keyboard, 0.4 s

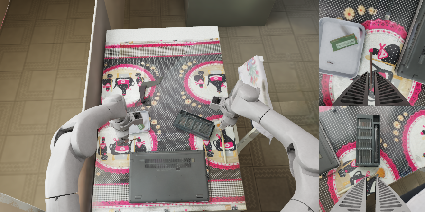R 268 1185 557, -5 99 10, 41 -7 91, 22. L -186 1270 522, 0 100 0, 32 0 -95, 13. Camera 1309, -2 87 49, 100 2 0

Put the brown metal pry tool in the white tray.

R> x1 L> f17
